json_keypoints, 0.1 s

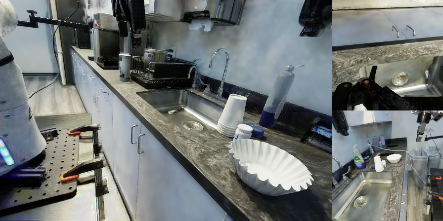R 302 -34 285, 19 25 -95, -14 96 23, 87. Camera 194 -481 300, 43 81 -40, 90 -42 11
{"arm": {"points": [278.9, -64.9, 398.3, 309.7, -86.2, 272.3, 294.9, 17.2, 296.9]}}

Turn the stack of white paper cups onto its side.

{"arm": {"points": [289.1, -70.1, 394.5, 322.4, -89.5, 268.9, 303.4, 13.1, 293.8]}}
